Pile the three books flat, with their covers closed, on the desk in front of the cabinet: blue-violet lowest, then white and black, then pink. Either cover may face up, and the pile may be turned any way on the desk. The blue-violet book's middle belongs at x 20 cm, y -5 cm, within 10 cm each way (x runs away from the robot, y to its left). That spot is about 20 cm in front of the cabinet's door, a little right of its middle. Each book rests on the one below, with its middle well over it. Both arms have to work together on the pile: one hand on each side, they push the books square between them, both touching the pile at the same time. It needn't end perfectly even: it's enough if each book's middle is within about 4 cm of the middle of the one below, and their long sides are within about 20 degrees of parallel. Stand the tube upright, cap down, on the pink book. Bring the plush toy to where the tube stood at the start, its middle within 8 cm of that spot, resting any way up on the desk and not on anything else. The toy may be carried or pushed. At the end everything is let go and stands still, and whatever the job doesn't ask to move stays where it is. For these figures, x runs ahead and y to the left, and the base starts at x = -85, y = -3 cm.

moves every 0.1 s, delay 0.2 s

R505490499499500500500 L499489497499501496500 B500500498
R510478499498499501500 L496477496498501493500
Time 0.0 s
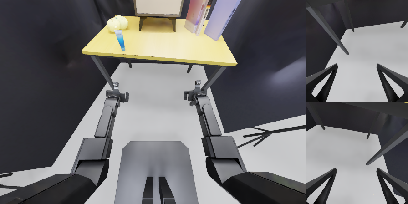C560 R572630349510555583599485498099e578605232 L436632349492555583598518498099e427605232

R515461500500499501500 L491460494499501491500
R526452499500500500500 L487453491499501489500
R529443498500499500500 L485444489499501488500
R529435500500498500500 L487440488498501485500
R531428503501498500500 L487435490499501485500
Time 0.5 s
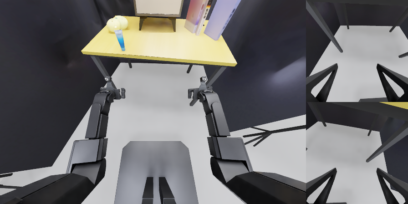C560 R578620345505564577599488503099e584603233 L435617344509563578600493494099e424604232

R531427504502499499500 L486431492500501485500
R530430502502499499500 L486428495501501485500
R527433500501498500500 L486431495500500485500
R529433499500498500500 L487436494499500485500e472484523
R530432499500499500500 L489438494500501484500e466480522
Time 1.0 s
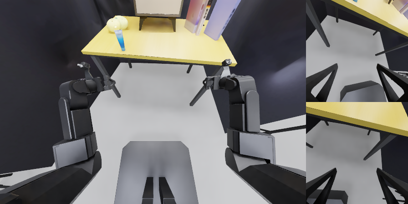C560 R591592343501569572599491507099e599595238 L432589336534563570591460492099e418601236

R531433499500499499500e546459519 L486443492498502487500
R528434499499498500500e550452516 L490443494498501485500
R531437496497498497495 L491444493498501485500e450464510
R526438498498498500495 L487446491497501488500e450461507
R529442496496498499494e557417494 L489447492498501487500
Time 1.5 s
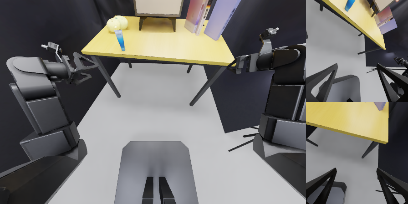C560 R604563340496573568599495512097e619575245 L429563331558552563570429494099e404592244

R534444495494499498500e549413491 L492447492498501484500
R536444495494500498500 L492451493498501485500e477473510
R532445496495500500500 L489456494499500489500e477473508
R530451497495500500495e517432491 L489463496499499491500
R531455496495501499495e513435488 L492470497499499492500
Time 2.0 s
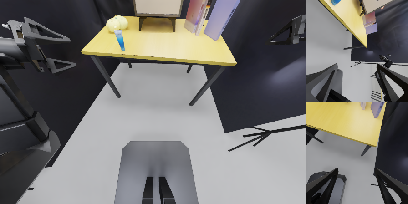C560 R616533338489579560598498520090e639539243 L426538325574537556546411499099e389578248

R525469497497503500500 L496481499500500496500
R516483498499503501500 L496491502e487487493
R508494499 L496496502e484485487
R505494499 L492503502498497503500
R506487498500500501500e501484496 L496506502
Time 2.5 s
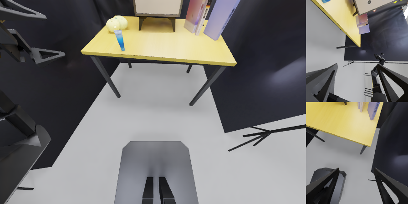C560 R623523337490581557598499520086e642521241 L425530324576532556541409497099e384572249

R508488497e501483495 L500505502e491492489
R511488497 L499504502e488488486
R507493498 L496505499
R504495499 L497498501
R503497499 L500497501
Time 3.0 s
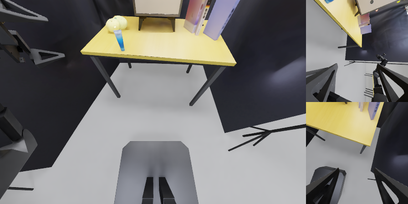C560 R624520337490582557598498520086e642518241 L425533324576534555541409500099e380569246

R503496499 L500497501
R502497498 L500498500
R502496498
R503497499
R503497499
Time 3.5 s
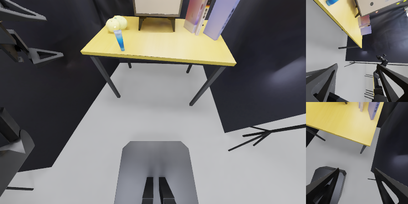C560 R624520337489582557598499521086e642518241 L424532325576534556541409499099e380568245

R502499499
hold
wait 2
Le492492491
Le485482483
L497503500e480475479
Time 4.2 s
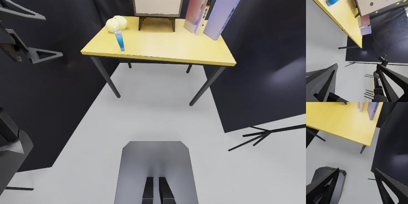C560 R625519337489581557598499520086e642518240 L426531325577531555539408498099e378566243

Le482473480
L501502500e482470479
Le480465477
Le481461478
Le487469481
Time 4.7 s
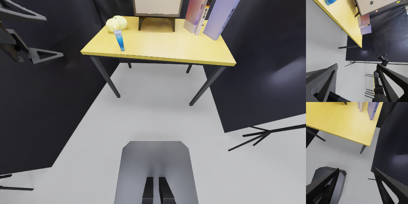C560 R625519337489581557598499520086e642518240 L425532325576534555541409499099e372557237

Le492478485
L502497501e495482486
Re501488493 L502499500e496480485
R500499497497500499500e501485494 L501496499e496477487
R496497500497499499500e501483497 L500484501e496474491
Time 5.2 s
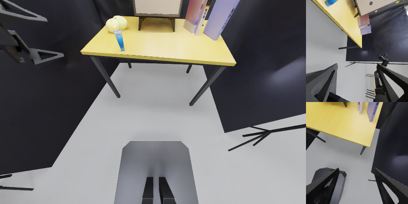C560 R626520337489581558598500519086e643517239 L425536324576535555541409500099e368550232

R495493500e501482496 L500484500e496473491
R496494499e501482495 L500486501e496473491
R496497498e501482495 L500486501e496473491
R497494500e501482495 L500488500e496474492
R499491500e501481494 L500489500e497476492
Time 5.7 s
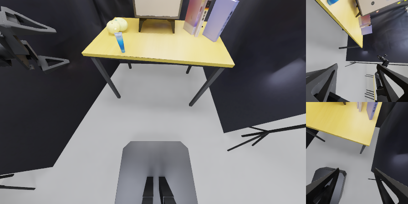C560 R627525335489582557598499521086e645518236 L426540320575534556541409500099e371552224

R499491499e501481494 L501490499e498478493
R498493499e501481494 L500491500e498480493
R499494499e501481494 L500491500e498480494
R499494500e501482495 L500491500e499480494
R499493500e501483495 L500492499e499481493
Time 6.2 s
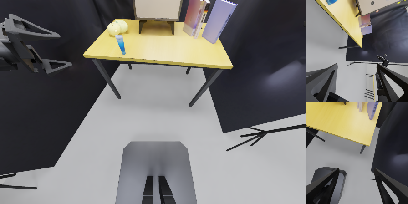C561 R626529337488582556598499521086e646518238 L426543321575534557541409500099e371550223

R499494500e501482495 L500493500e499481494
R500490500e501481494 L500492500e499480494
R501490499e501481494 L500492500e499479495
R500493499e501481495 L500491500e498479495
R499491500e501481495 L500491500e498479495
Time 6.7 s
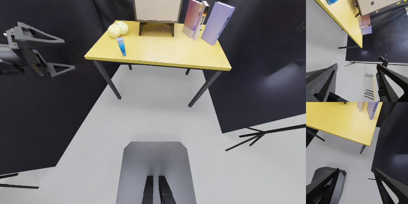C560 R626536338489582556598499520086e644521237 L425549323575534556541409500099e368552224

R500491499e501481495 L500492500e499480495
R499490500e501482495 L500493499e499481495
R499494499e501482496 L500493500e499481495
R500491500e501482496 L500493500e499480496
R500493499e500482496 L501493500e499480496
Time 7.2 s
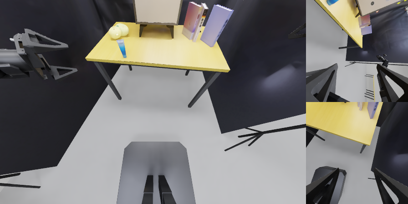C560 R626536338489582557598499521086e645517236 L425549323575534557541409500099e369548222

R500493500e500482496 L500493499e499479496
R500493500e500481496 L500492499e499479497
R500492500e500481497 L500492500e498479497
R500492500e500481497 L500492500e499479498
R500491500e500482498 L500493500e499480498
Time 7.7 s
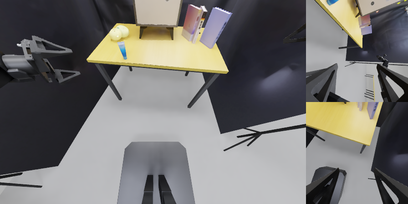C560 R628539337489582556598499521086e647516234 L427552322575534557541409500099e370546220

R500492500e500483498 L500494499e499481498
R500494500e500486498 L500493499e500485498
R500494500e500490499 L501493499
R500496500 L501494500
R500497501 L501496500
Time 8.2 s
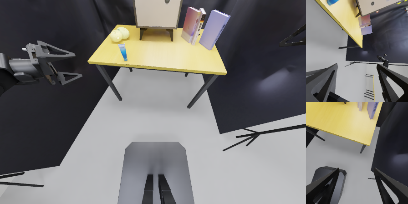C560 R627544338489583555598500521086e647517235 L427556323575534557541409501099e370547221

R500493503 L502497500
R500493503 L502497500
R500493503 L502497500
R500493503 L502497500
R500495502 L501498500
R500498501
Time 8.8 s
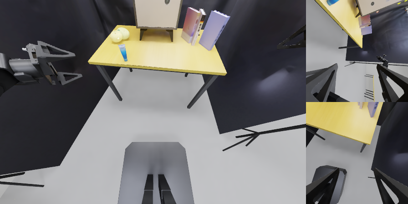C560 R627544338489583555598500521086e647517235 L427557323575534557541409501099e370547221

hold
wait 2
B505500500
B510499500
B515499500
B518498500
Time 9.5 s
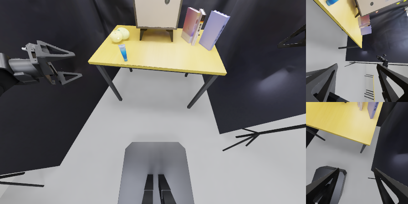C560 R627544339488582556598499521086e647517236 L427556324575534557541409500099e370547222

B520498500
B520497500
B520497500
B520497500
B520497500
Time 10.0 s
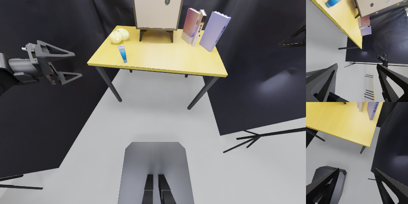C560 R628543338489582556598499520086e647517235 L427556326576534556541409500099e369546224

B521497500
B521497500
B521497500
B521497500
B520497500
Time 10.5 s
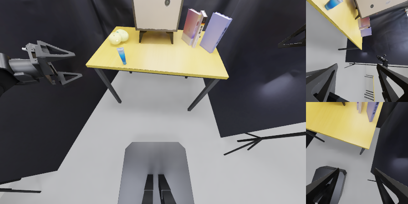C560 R628543339489582556598499521086e647517236 L427556326575534556541409500099e369547224

B520497500
B520497500
B520497500
B520497500
B520497500
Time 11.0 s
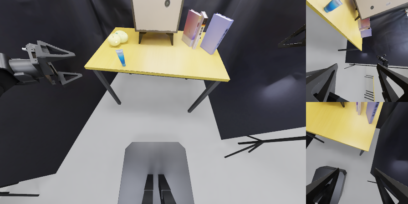C560 R627543339488582556598499522086e647516236 L426556323575534557541409500099e370546221

B520497500
B521497500
B521497500
B521497500
B521497500
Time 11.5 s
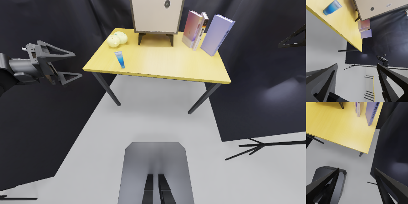C561 R627543339489582556598499521086e647517236 L427556325575534557541409500099e370546223

B520498500
B520498500
B520498500
B520497500
B520497500
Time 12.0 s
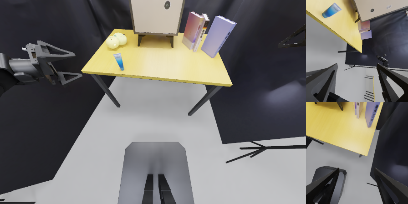C560 R627543337489582556598499520086e645516234 L426556325576534556541409500099e368546223

B520497500
B520497500
B521497500
B521497500
B521497500
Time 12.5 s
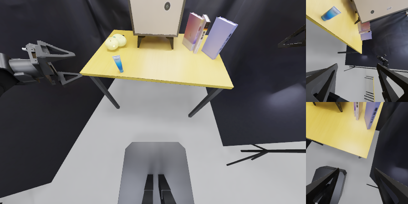C561 R626539338489582556598499520086e645513235 L426552326576534556541409500099e368542224

B520497500
B520497500
B520497500
B520497500
B520497500
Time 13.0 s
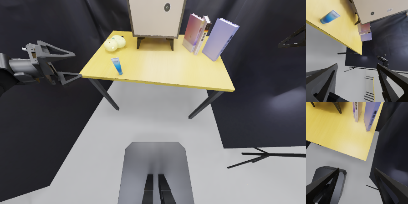C560 R629543338489582556598499520086e648516235 L428555325575534556541409500099e371546223

B520497500
B520497500
B520497500
B521497500
B521497500
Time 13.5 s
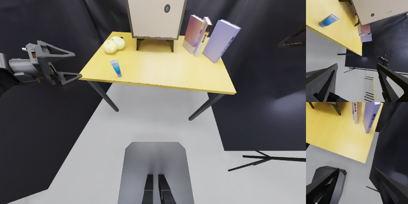C560 R626542338489582556598499520086e645516235 L426555325575534556541409500099e368545223

B521497500
B521497500
B520497500
B520497500
B520497500
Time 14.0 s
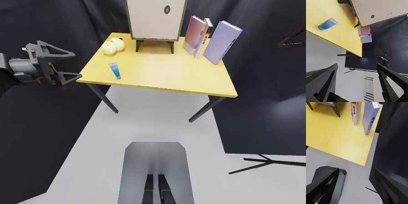C560 R627544340489582556598499520086e646517236 L426557326575534556541409500099e368547225

B520497500
B520497500
B520497500
B520497500
B521497500
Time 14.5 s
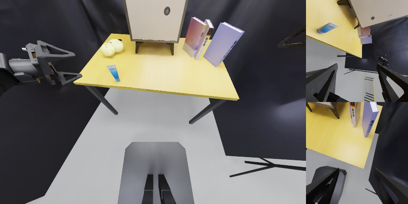C560 R626541338489582556598499520086e646515235 L426554324575534556541409500099e368544223

B521497500
B521497500
B520497500
B520497500
B520498500
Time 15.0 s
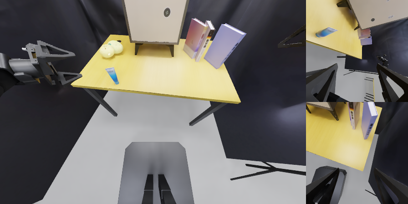C560 R627545336489582556598499520086e646519233 L427558322575534556541409500099e369548221

B520498500
B520498500
B521497500
B521497500
B521497500
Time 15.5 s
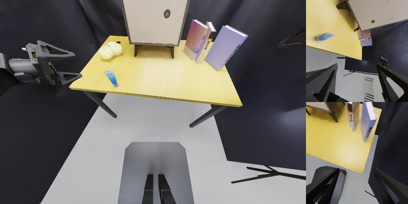C560 R627544339489582556598499521086e647518236 L426557324575534557541409500099e369547222

B520497500
B520497500
B520497500
B520497500
B520497500
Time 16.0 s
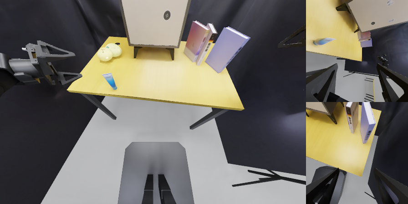C561 R630546339488582556598499521086e650520236 L429559324575534557541409500099e372549222

B520497500
B520497500
B521497500
B521497500
B521497500
